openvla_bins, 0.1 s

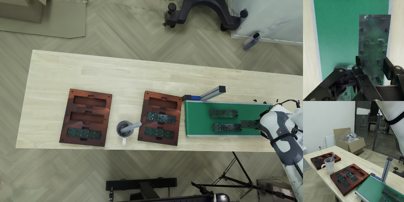R 548 122 944, -8 14 99, -4 99 -14, 40. Camera 1004, 18 -20 -96

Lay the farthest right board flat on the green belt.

134 121 135 128 128 127 0
